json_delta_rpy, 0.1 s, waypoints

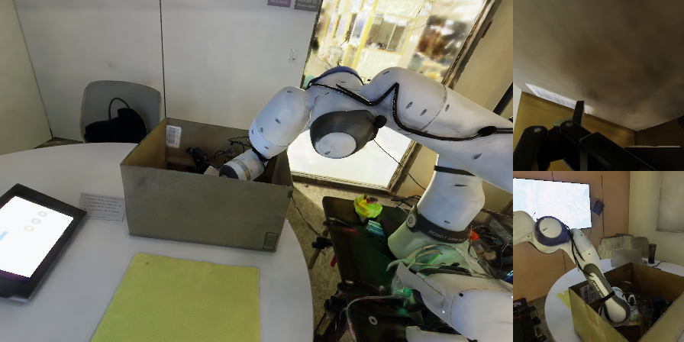R 756 -314 120, 83 -55 4, 0 -8 -100, 86. Camera 467 527 628, 1 -86 -52, -98 -10 15

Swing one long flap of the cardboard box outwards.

{"arm": {"position": {"x": 5.5, "y": 2.7, "z": -1.5}, "rotation": {"roll": 0.3, "pitch": 0.0, "yaw": 0.1}, "grip": 0.99}}
